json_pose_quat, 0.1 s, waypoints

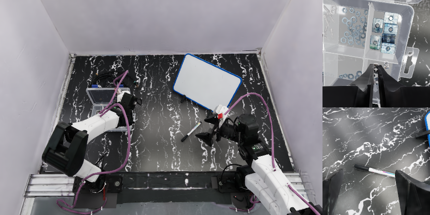R 206 -142 137, 50 82 -27, 85 -53 -2, 77. L 290 209 34, 54 15 -83, 15 -99 -8, 7. Camera -182 29 957, 51 0 -86, 0 -100 -1
{"right": {"position": [0.206, -0.142, 0.137], "rotation": [0.299, -0.699, -0.382, -0.524], "gripper": 0.077}, "left": {"position": [0.290, 0.209, 0.034], "rotation": [0.060, -0.953, -0.059, -0.290], "gripper": 0.007}}

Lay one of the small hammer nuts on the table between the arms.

{"right": {"rotation": [0.303, -0.700, -0.383, -0.521], "gripper": 0.078}, "left": {"position": [0.284, 0.207, 0.054], "rotation": [0.063, -0.954, -0.057, -0.288], "gripper": 0.000}}
